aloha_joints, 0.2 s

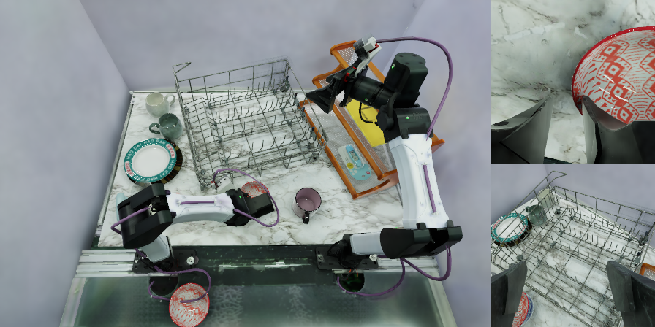R joints 3 78 96 -29 -43 -2, 361 -170 443, 68 73 -13, 72 -69 -9, 90. L joints -70 93 53 -42 -32 -106, 160 43 40, 53 7 -84, 53 -81 26, 35. Camera -166 43 956, 50 -1 -87, -2 -100 1
[-1.226, 1.630, 0.923, -0.735, -0.551, -1.845, 0.38, 0.052, 1.358, 1.677, -0.499, -0.753, -0.043, 1.00]

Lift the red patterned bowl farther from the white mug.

[-1.214, 1.625, 0.921, -0.713, -0.568, -1.822, 0.38, 0.052, 1.358, 1.677, -0.499, -0.753, -0.043, 1.00]
